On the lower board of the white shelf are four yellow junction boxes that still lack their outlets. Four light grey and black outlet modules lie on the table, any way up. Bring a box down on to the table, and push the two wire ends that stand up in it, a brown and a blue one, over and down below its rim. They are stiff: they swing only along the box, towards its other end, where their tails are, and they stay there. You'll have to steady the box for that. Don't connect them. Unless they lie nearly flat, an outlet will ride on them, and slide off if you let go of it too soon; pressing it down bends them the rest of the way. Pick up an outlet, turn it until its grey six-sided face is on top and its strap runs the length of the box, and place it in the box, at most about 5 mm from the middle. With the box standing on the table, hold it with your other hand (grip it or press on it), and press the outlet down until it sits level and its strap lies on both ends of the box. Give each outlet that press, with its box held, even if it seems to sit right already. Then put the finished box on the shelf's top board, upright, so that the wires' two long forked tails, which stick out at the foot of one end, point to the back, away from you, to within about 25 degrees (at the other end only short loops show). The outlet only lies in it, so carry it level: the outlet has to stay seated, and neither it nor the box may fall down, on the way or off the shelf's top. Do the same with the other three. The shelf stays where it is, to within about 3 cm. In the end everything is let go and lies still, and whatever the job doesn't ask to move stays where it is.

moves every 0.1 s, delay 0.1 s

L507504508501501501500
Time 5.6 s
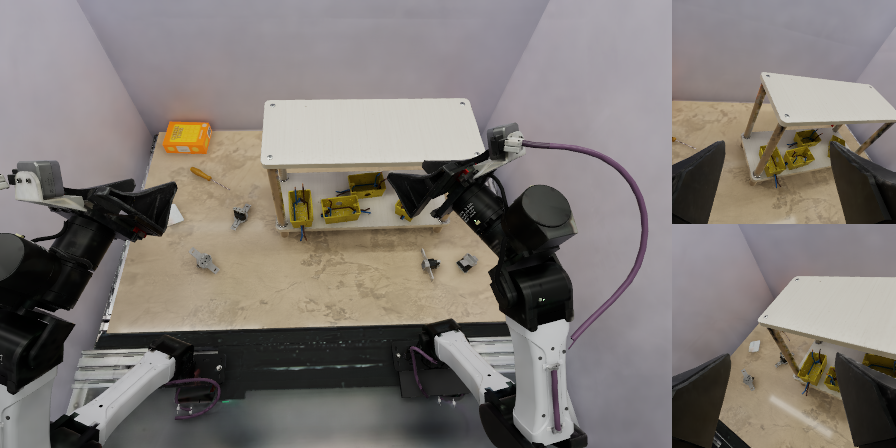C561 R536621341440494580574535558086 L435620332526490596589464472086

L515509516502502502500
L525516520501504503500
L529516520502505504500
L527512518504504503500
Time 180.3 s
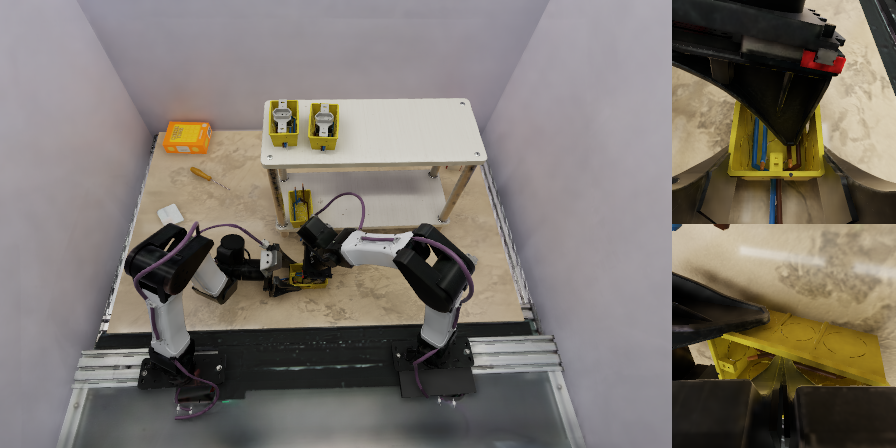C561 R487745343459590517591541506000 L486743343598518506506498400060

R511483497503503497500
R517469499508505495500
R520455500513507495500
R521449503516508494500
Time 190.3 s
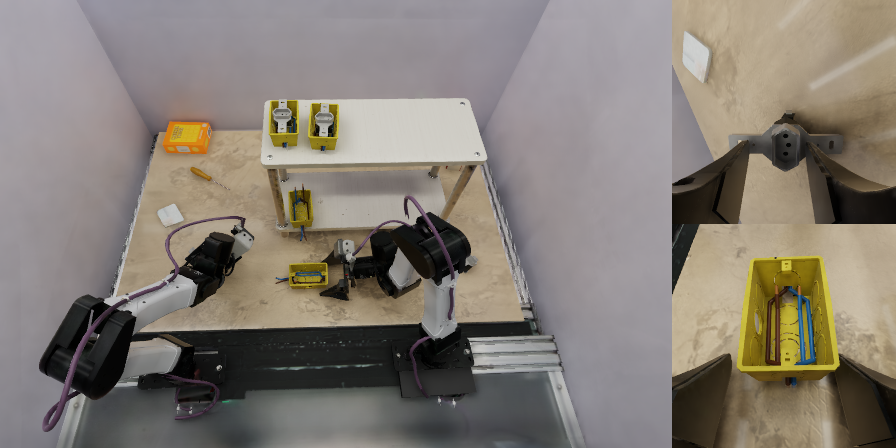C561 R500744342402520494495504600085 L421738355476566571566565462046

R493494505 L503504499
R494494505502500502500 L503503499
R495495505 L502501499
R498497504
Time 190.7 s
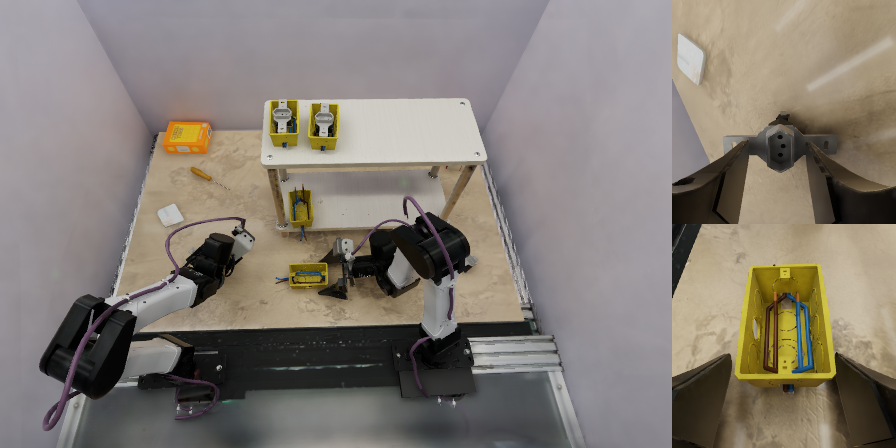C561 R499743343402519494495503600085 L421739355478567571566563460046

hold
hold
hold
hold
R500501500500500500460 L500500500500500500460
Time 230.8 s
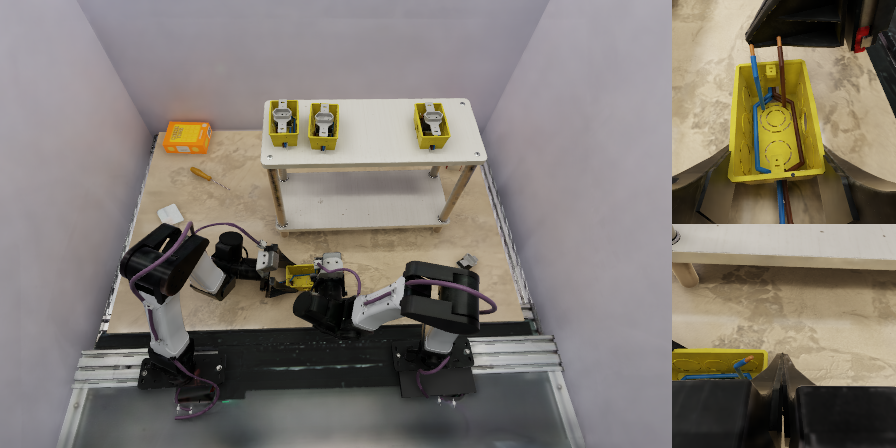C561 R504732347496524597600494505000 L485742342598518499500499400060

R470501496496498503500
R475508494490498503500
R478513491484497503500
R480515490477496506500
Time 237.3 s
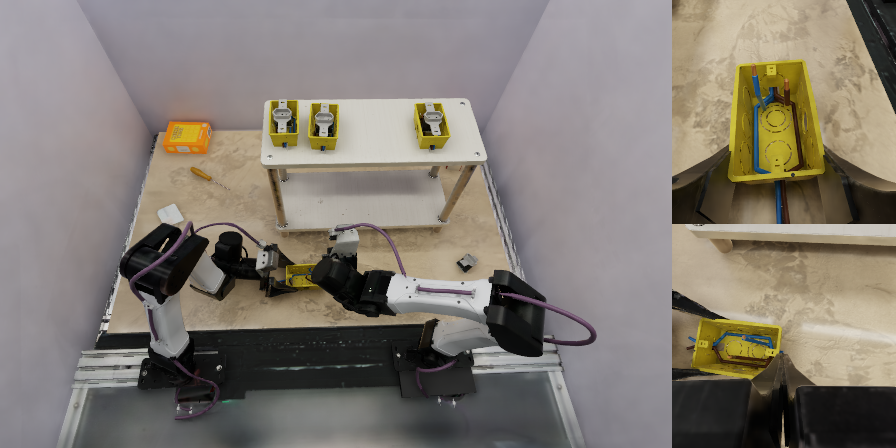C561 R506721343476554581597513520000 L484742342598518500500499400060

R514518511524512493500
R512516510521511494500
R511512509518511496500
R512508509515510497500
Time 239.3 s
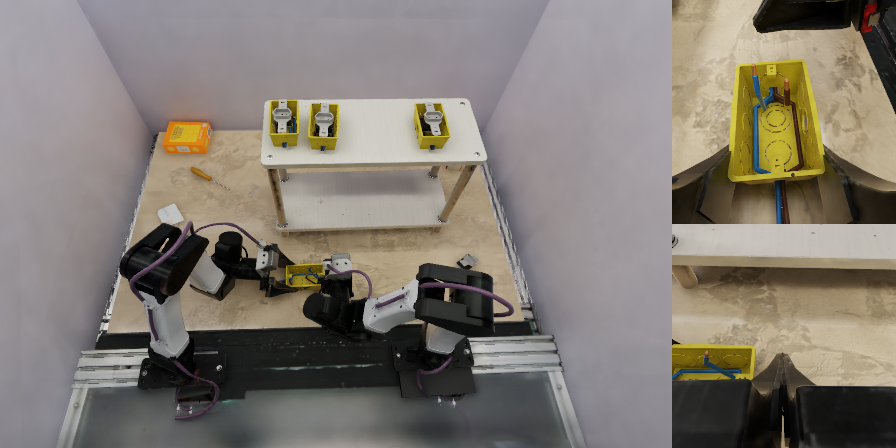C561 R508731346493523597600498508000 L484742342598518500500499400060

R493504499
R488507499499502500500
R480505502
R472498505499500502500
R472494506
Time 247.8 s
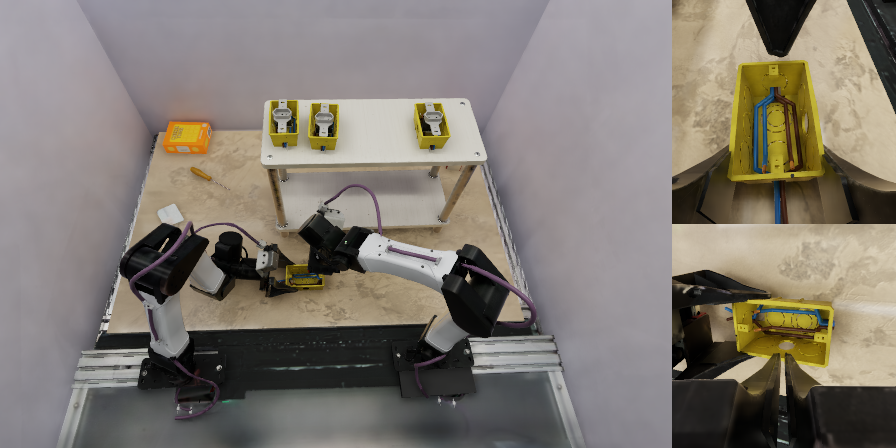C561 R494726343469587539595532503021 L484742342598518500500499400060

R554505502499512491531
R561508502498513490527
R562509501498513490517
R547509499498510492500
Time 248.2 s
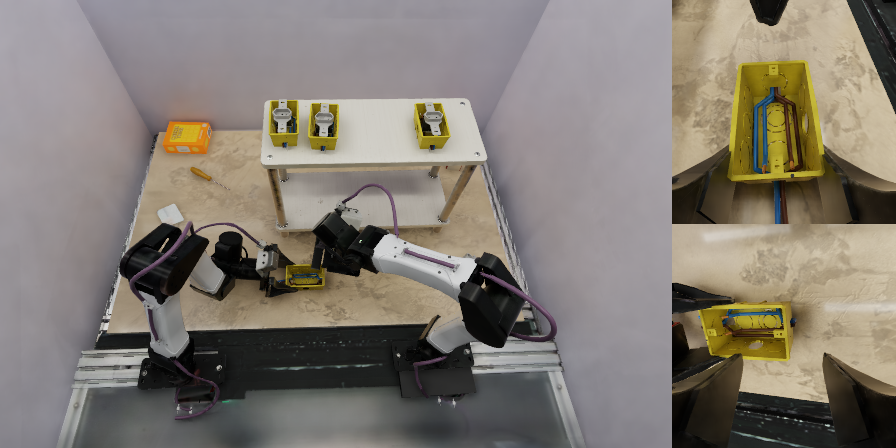C561 R506725345478588543596527494067 L484742342598518500500499400060

R546508499498509492500
R548508499498510491500
R555509500498511490500
R545508499498509492500
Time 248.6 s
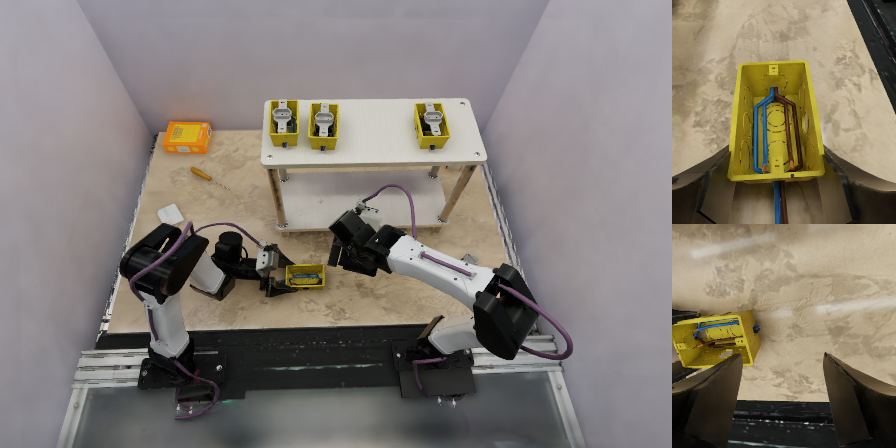C561 R517724346487588545596522484067 L484742342598518500500499400060

R546508498498508492500
R548509497498508491500
R555510497498510490500
R559508499498512489500
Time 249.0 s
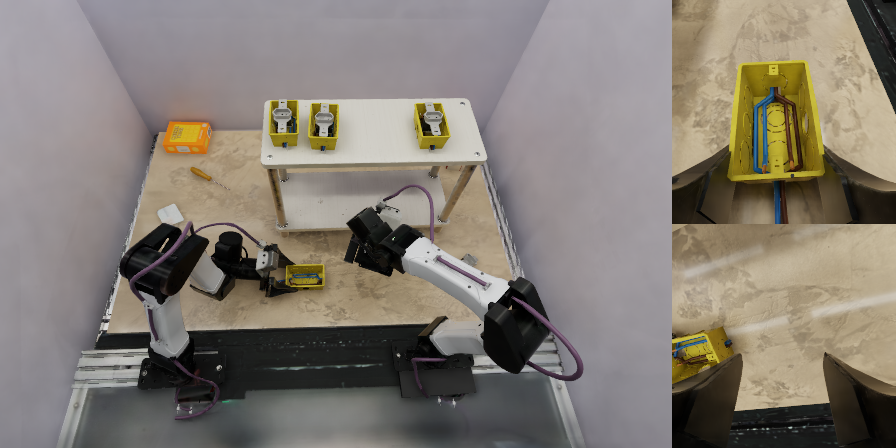C561 R529724348495588547595519474067 L484742342598518500500499400060

R559508498498512489500
R557509497498511489500
R557509498498511490500
R556507500499511490500
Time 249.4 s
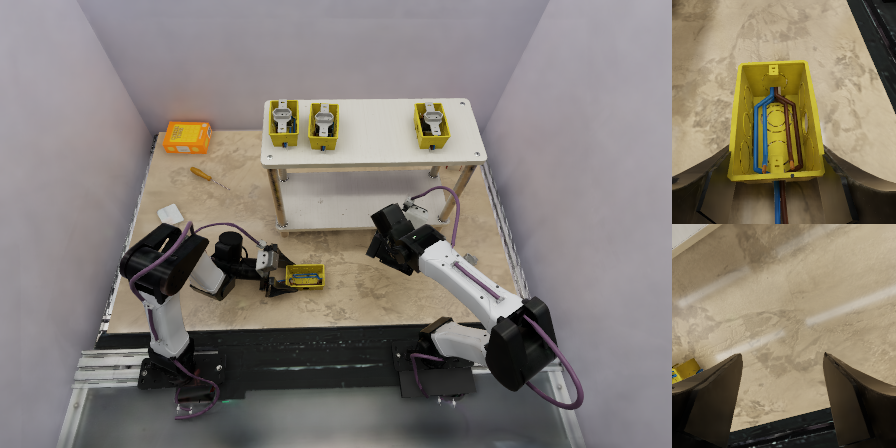C561 R544723350507587548591514460067 L484742342598518500500499400060

R554506502500511491500
R554506503500511490500
R553506504501511490500
R552505506502511491500
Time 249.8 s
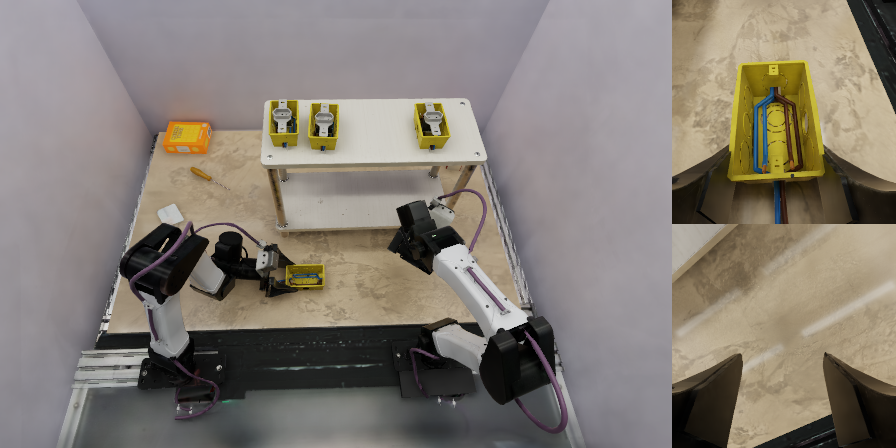C561 R559722352520585548584510447067 L484742342598518500500499400060

R537505505501507493500
R537504505501507493500
R540505505501508492500
R548505506502511492500
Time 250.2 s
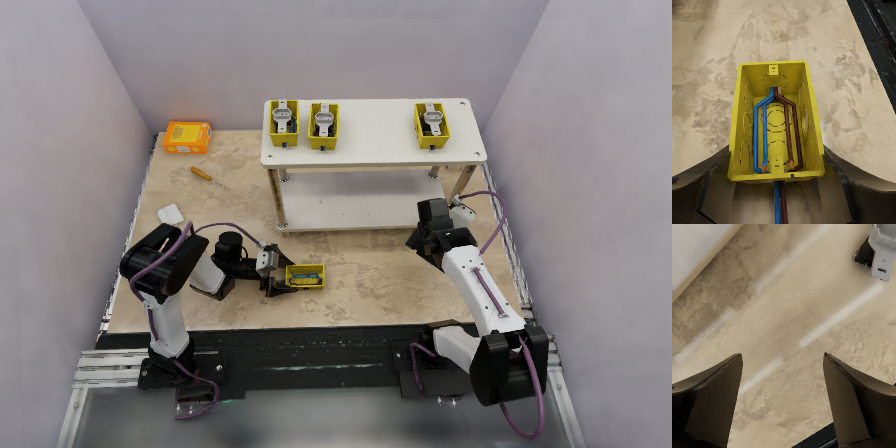C561 R571722354530583547578507438067 L484742342598518500500499400060

R541506504501509493500
R540508503500509493500
R541509503500510493500
R548511503500513492500
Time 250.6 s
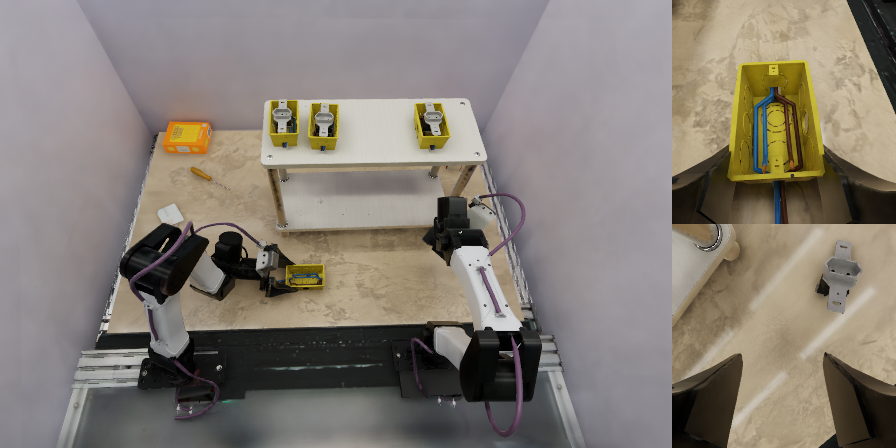C561 R582721356539580545570506429067 L484742342598518500500499400060

R540511501500511493500
R535513500499509494500
R530515500498508495500
R530517499498509495500
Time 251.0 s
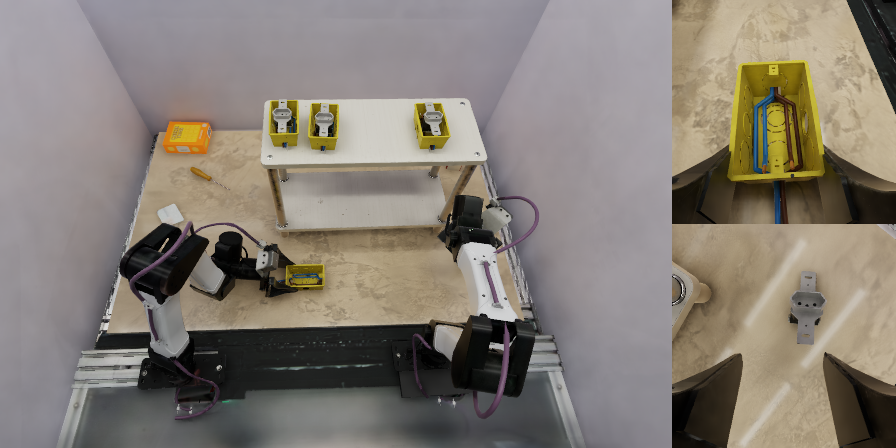C561 R593722357548578540561503421067 L484742342598518500500499400060

R525517497498508496500
R516518497498505497500
R511518498498502498500
R508520498
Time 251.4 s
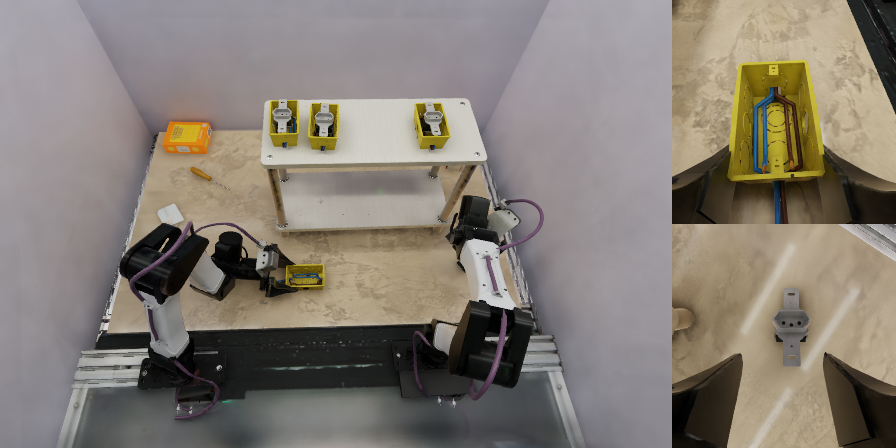C561 R599725357553577536555501416067 L484742342598518500500499400060

R507520497
R506518498498500500500
R506517498
R506518498
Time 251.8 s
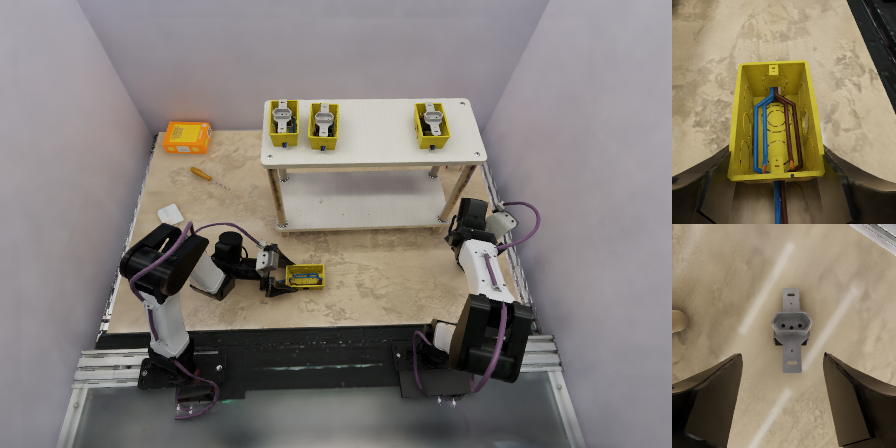C561 R599728357553577535554500416067 L484742342598518500500499400060

R505517497
R504515497
R504511497
R503510497
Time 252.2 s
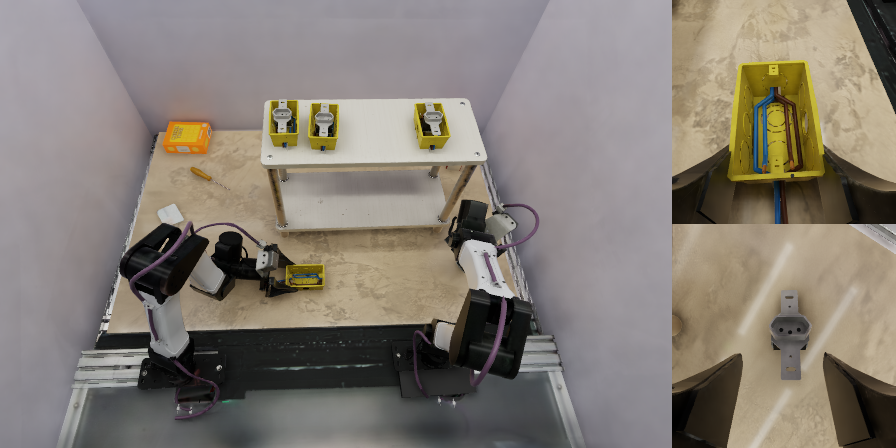C561 R600731357554577535554500416067 L484742342598518500500499400060

R503510496
R502510496
R502509496
R500506499
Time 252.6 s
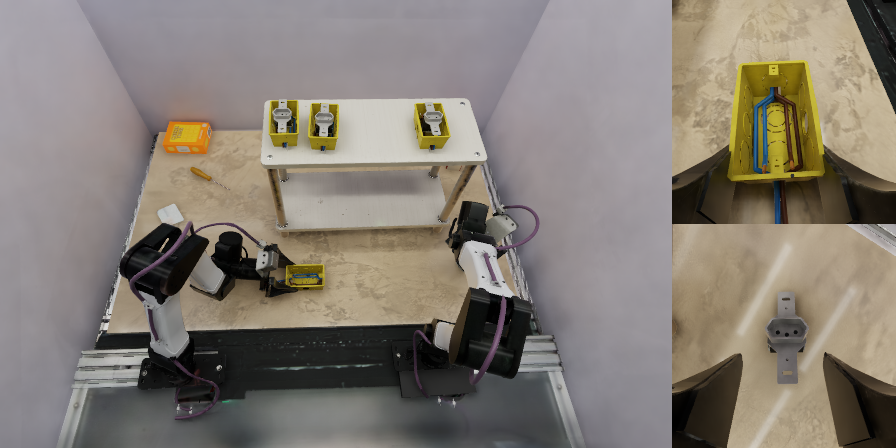C561 R601732357554577534554499416067 L484742342598518500500499400060

R499502501
hold
hold
hold
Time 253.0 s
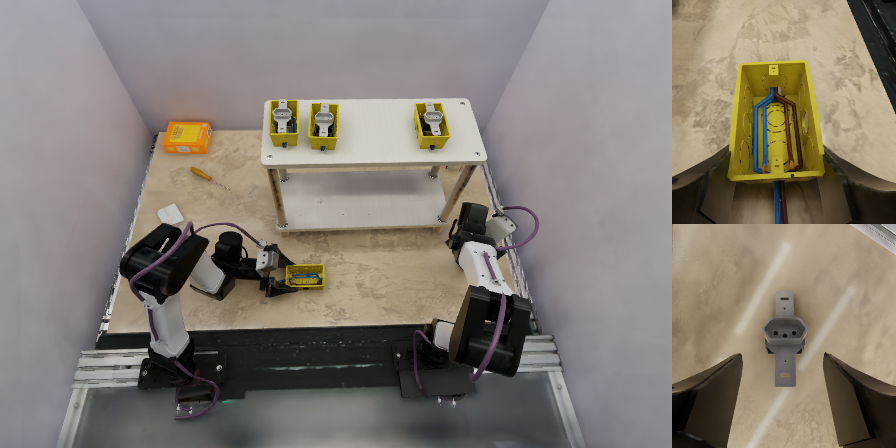C561 R601733357554577534554499416067 L484742342598518500500499400060

hold
R505508502502501497500
R509514503503501494500
R510516504504501493500
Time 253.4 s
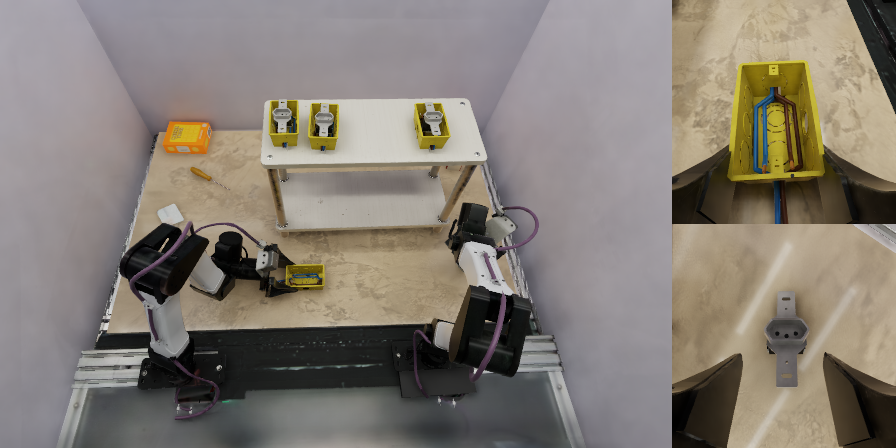C561 R601734357553577535555500416067 L484742342598518500500499400060

R511513504504501493500
R512507507505502492500
R511505506505502493500
R510505504504502493500
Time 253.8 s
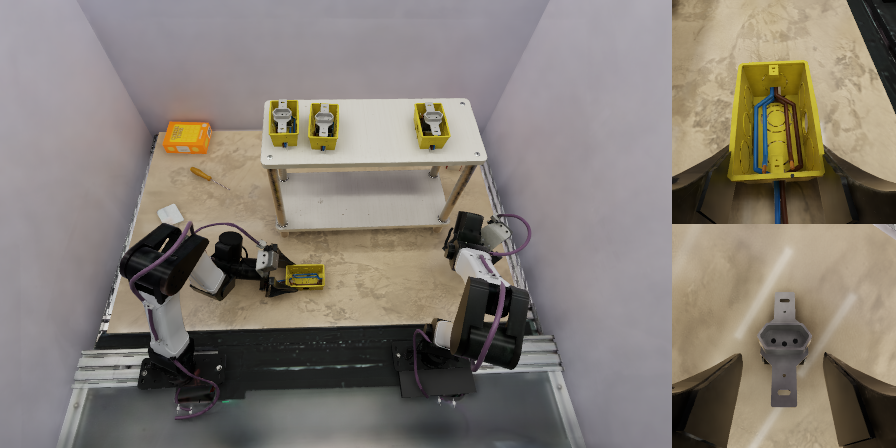C561 R602741357555575536556499417067 L484742342598518500500499400060

R509503503503502494500
R508502504503502495500
R507502504502502496500
R506504502501502497500
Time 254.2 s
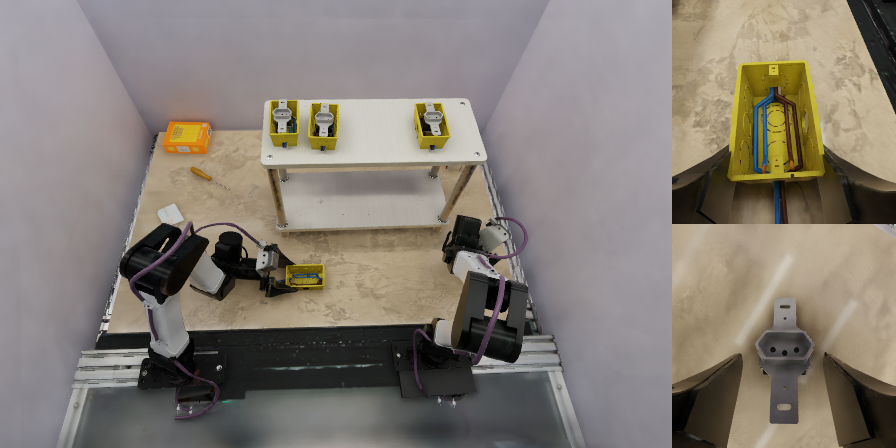C561 R602743357557573538556500417067 L484742342598518500500499400060

R506503501501502498500
R506501500501502498500
R505498500
R504498500
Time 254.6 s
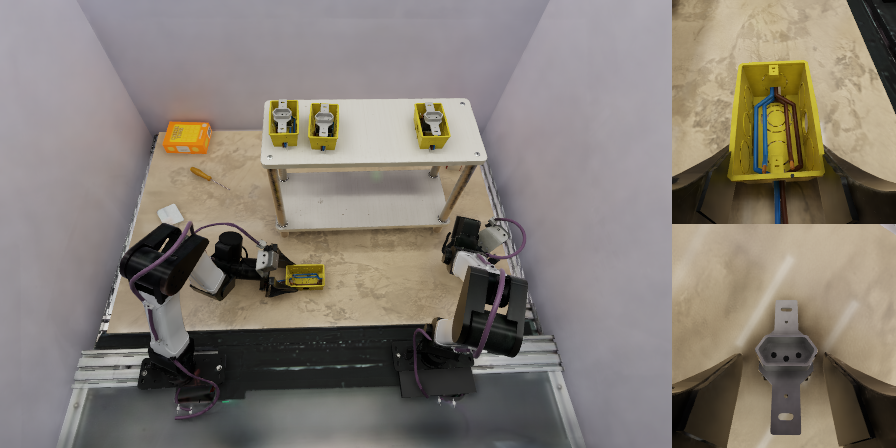C561 R603745358557573538555500417067 L484742342598518500500499400060

R503498500
R503498499
R503498499
R503498499
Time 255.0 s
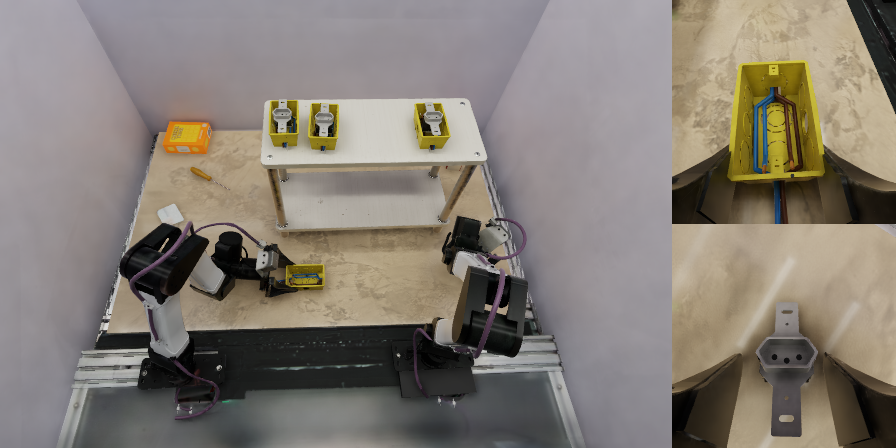C561 R603744358557572539555501417067 L484742342598518500500499400060

R502499499
R502499499
hold
hold
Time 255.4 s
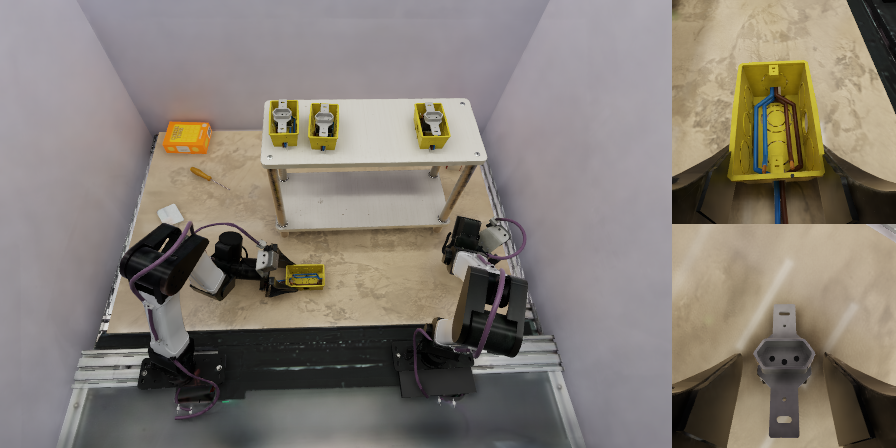C561 R604744358558572538555500416067 L484742342598518500500499400060

hold
hold
R500500500500500500460
R500500500500500500460
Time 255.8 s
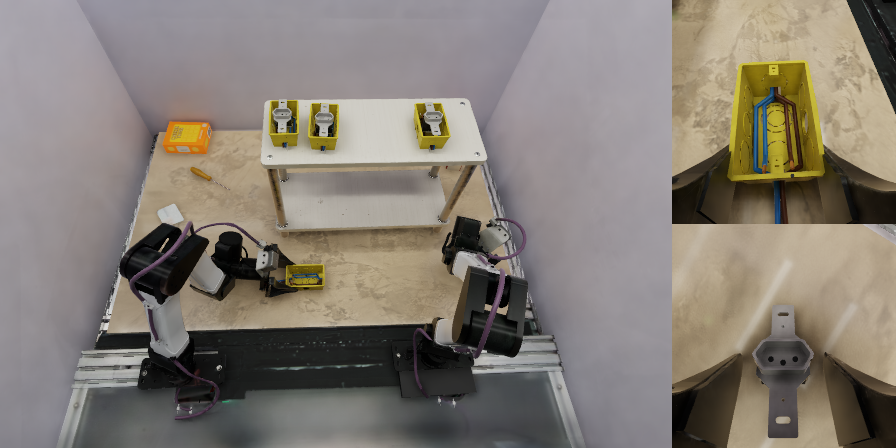C561 R604744358559572538554500416062 L484742342598518500500499400060

R500500500500500500460
R500500500500500500461
R500500500500500500462
R500500501500500500462
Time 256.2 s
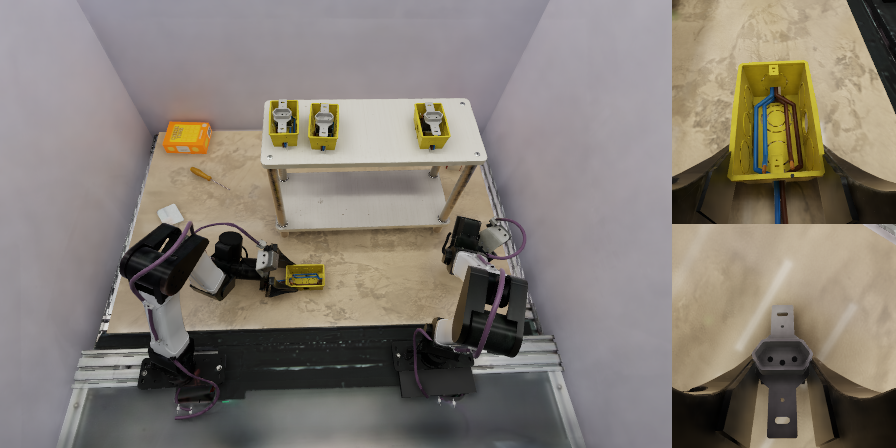C561 R604744358559572538554500416039 L484742342598518500500499400060

R500500500
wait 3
R499489494497501500490
R497478487494502501490
R490472486494503501490
R485468490496503500490
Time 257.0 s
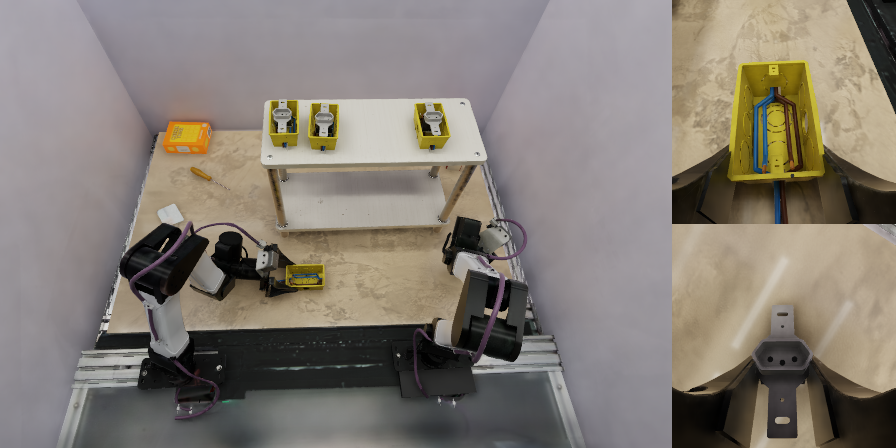C561 R604742356559573536554498416039 L484742342598518500500499400060

R471476491497502499490
R459486488495500500490
R459490487495501500490
R460490489497501500490
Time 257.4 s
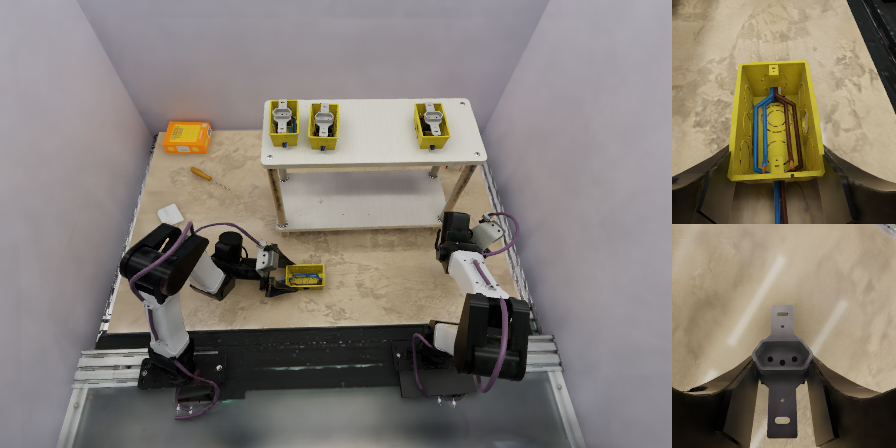C561 R595736354559573535556495418039 L484742342598518500500499400060

R461489491499502500490
R460489492500501500490
R459489492501500500490
R459490492501500499490
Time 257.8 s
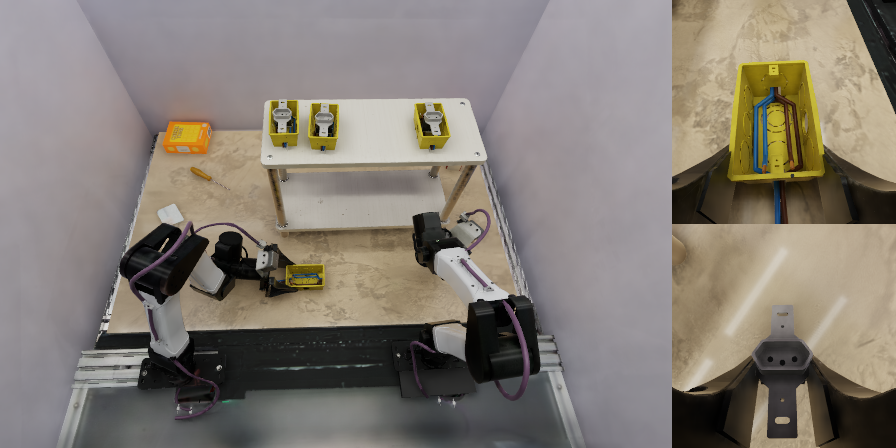C561 R582735352557573538561494421039 L484742342598518500500499400060

R460492492500500499490
R460493492500501499490
R460492492501501499490
R460491492502501499490
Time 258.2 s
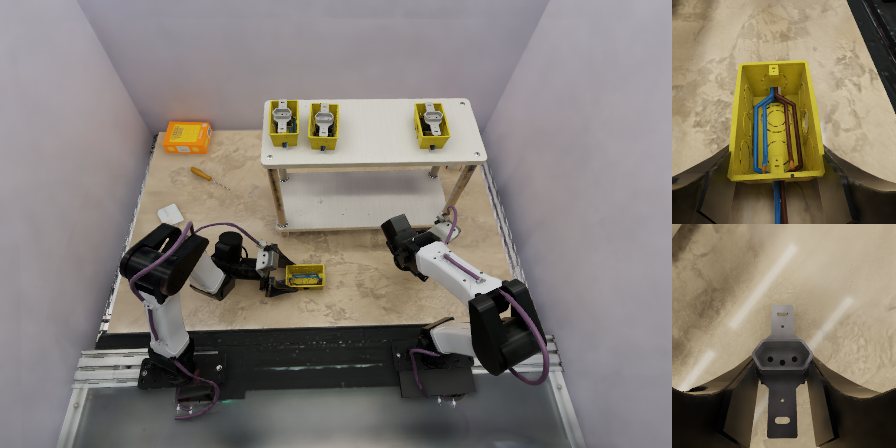C561 R567734351553574541566495425039 L484742342598518500500499400060

R460492492502500499490
R460492492503501499490
R460493492503501498490
R459494492503500498490
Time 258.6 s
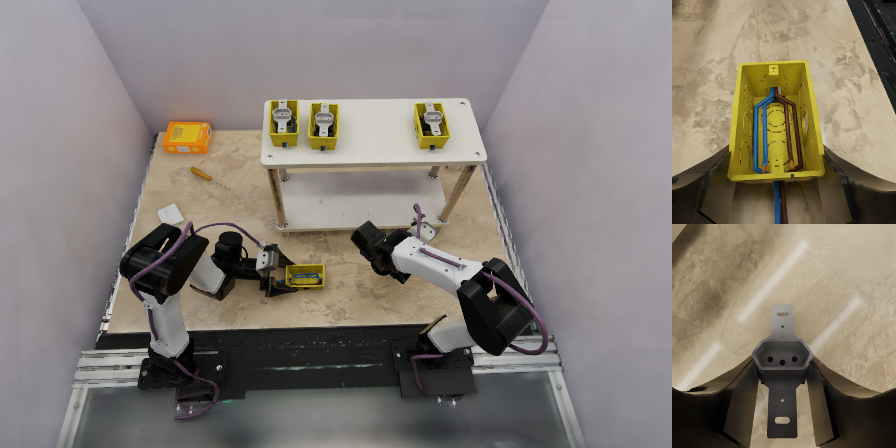C561 R552734350550574546569498428039 L484742342598518500500499400060

R460494492503499497490
R462495493503498497490
R475494494502500497490
R481499496502500497490
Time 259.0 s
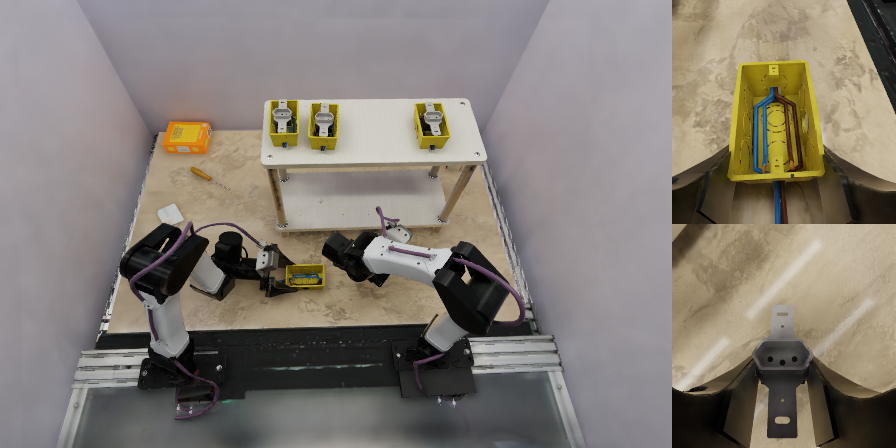C561 R538735349547573550573501432039 L484742342598518500500499400060

R486503497502501498490
R484506497502499498490
R486504498
R490504500
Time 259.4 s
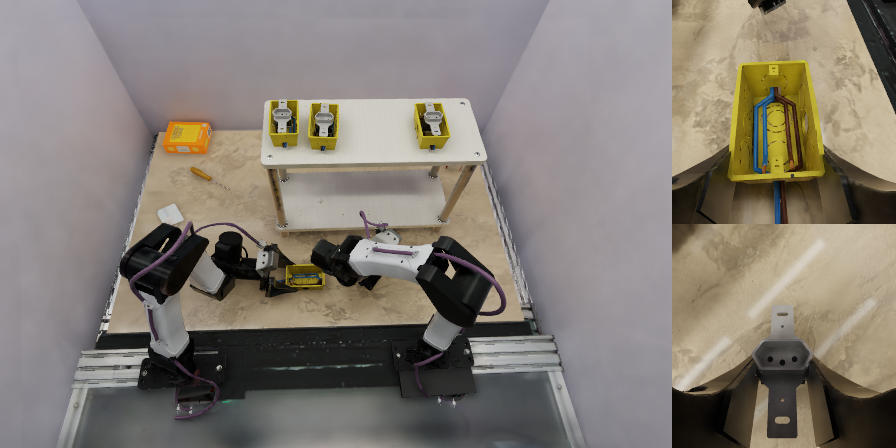C561 R533738347546572551574501432039 L484742342598518500500499400060

R495504501502500498490
R498505500
R501506499500500497490
R503506498500500496490
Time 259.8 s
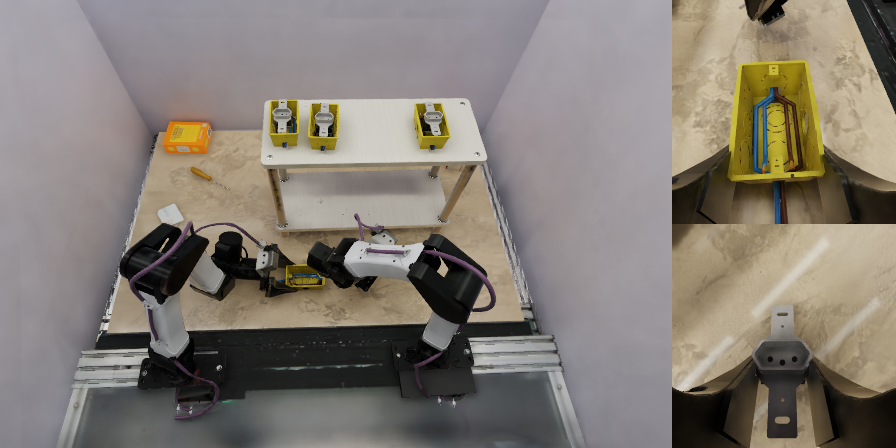C561 R530740348545572552574502432039 L484742342598518500500499400060

R505507497499500496490
R507509495499500495490
R508508494498499494490
R508505494498499494490
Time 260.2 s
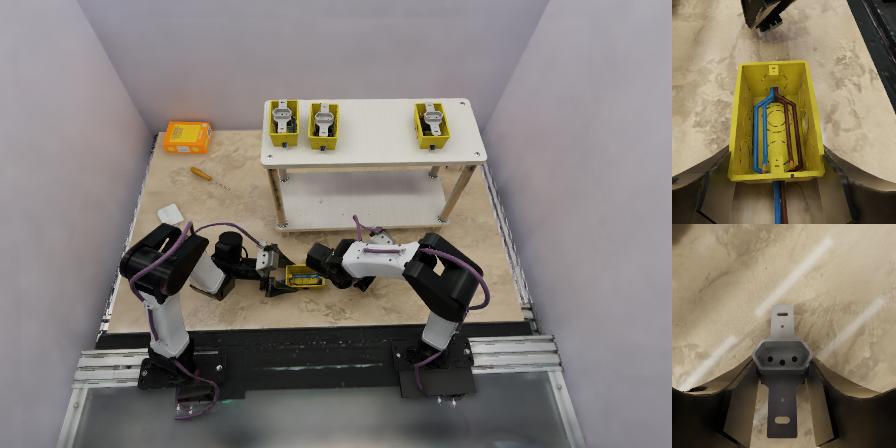C561 R529742349545572553574504432039 L484742342598518500500499400060

R508502495499500495490
R508501495499500495490
R509501494499500495490
R508500494498499495490
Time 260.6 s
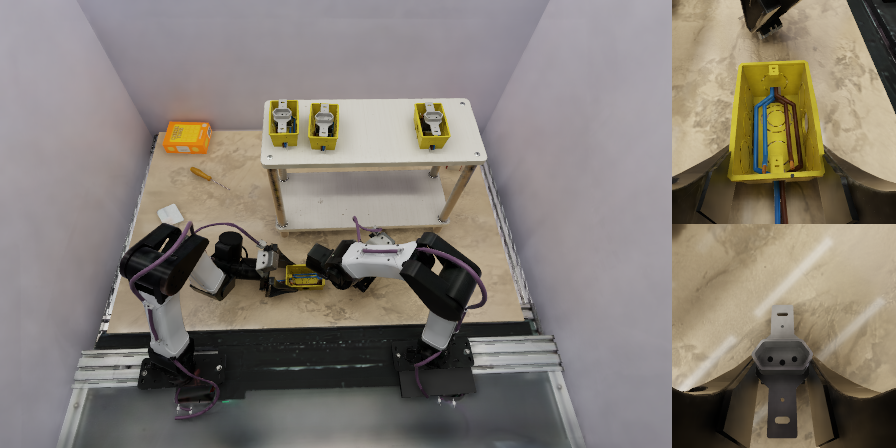C561 R529743349545572553574503432039 L484742342598518500500499400060

R507500494498500495490
R505499496499500496490
R504499498
R501498500
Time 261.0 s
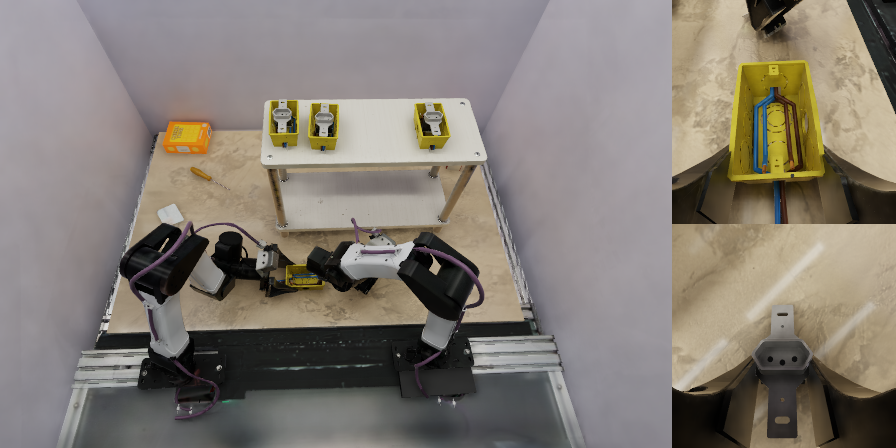C561 R531744347548571552574499433039 L484742342598518500500499400060

R499498501
R498498501
R497499501
R497499501
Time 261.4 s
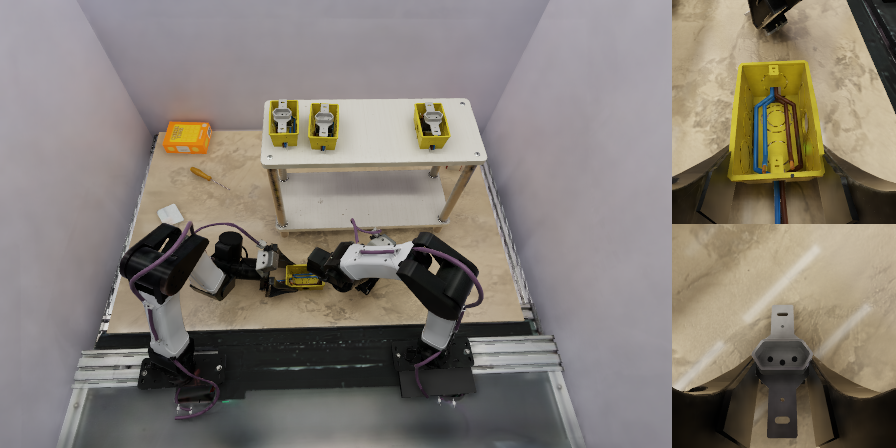C561 R532744347549570552574498432039 L484742342598518500500499400060

R497499502
R497499502
R497499502
R497499501
R497499501
R498499502500500501530
R498499501500500501530
R498499501500500501529
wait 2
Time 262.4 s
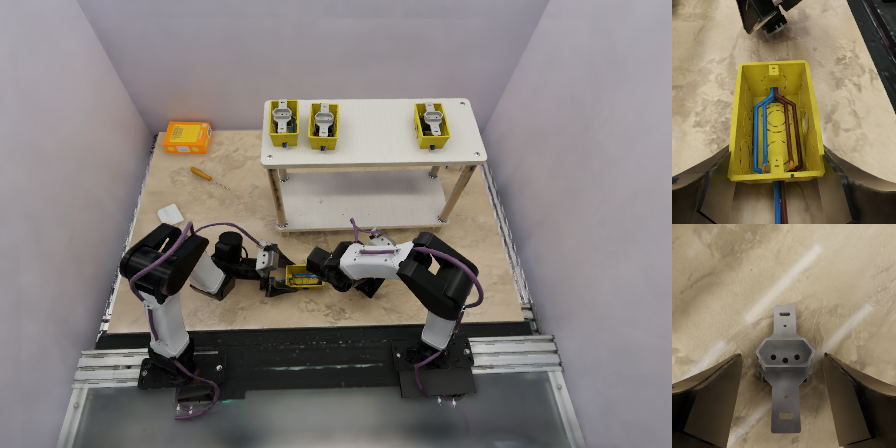C561 R532743347549570552574499432067 L484742342598518500500499400060

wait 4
R504483495498500498500
R509466490496500495500
R505455490496500497500
R501451489495499499500
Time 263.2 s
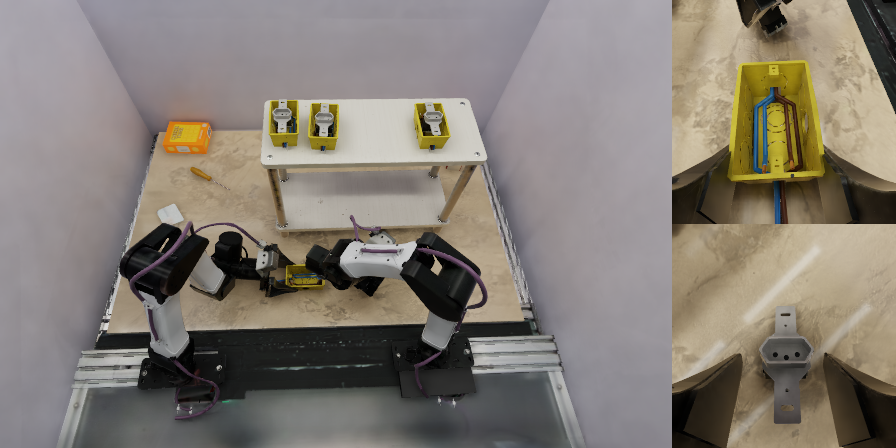C561 R531739347549570552574498432067 L484742342598518500500499400060

R498467492494495503500
R496484494493491505500
R498496494490485507500
R498500496489480509500
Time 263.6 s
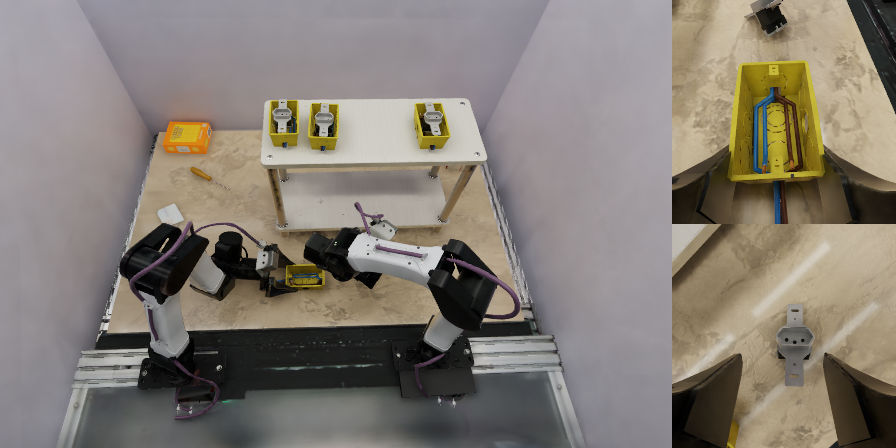C561 R529727347543573554577502436067 L484742342598518500500499400060

R501505497488476510500
R500507498487473510500
R497509499488471510500
R494510500488469510500
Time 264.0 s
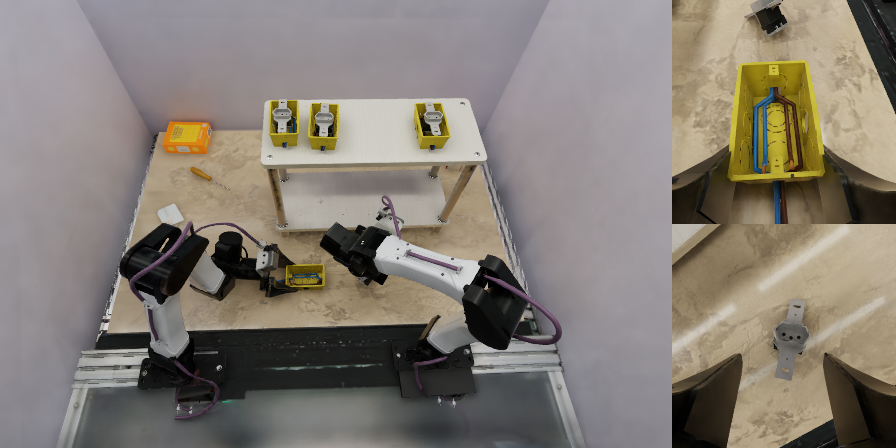C561 R531724347526580554587505451067 L484742342598518500500499400060

R493510499489468511500
R492509500490468512500
R491509500492467513500
R490509500493467514500
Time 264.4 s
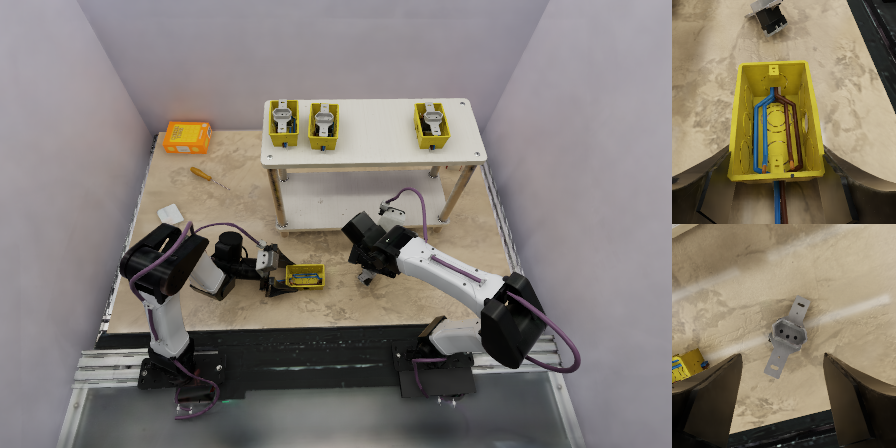C561 R532725348507587549595509471067 L484742342598518500500499400060

R489510500494467514500
R488509501495467515500
R488507501496466516500
R488505502497466517500
